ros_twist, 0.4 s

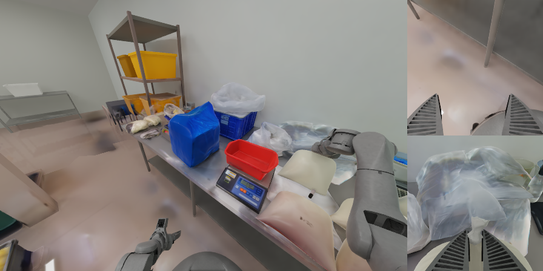R 601 -670 186, 58 -52 -62, -69 -73 -3, 22. L 344 232 -225, 51 1 -86, 0 -100 -1, 119. Base. Camera 48 25 623, 86 1 -50, 1 -100 0

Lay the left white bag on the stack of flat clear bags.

right_twist: {linear: {x: 0.036, y: -0.023, z: 0.000}, angular: {x: 0.12, y: 0.13, z: -0.02}}
right_gripper: {position: 0.000}
left_twist: {linear: {x: 0.000, y: 0.000, z: 0.000}, angular: {x: 0.00, y: 0.00, z: 0.00}}
left_gripper: {position: 0.119}
cmd_vel: {linear: {x: 0.000, y: 0.000}, angular: {z: -0.008}}
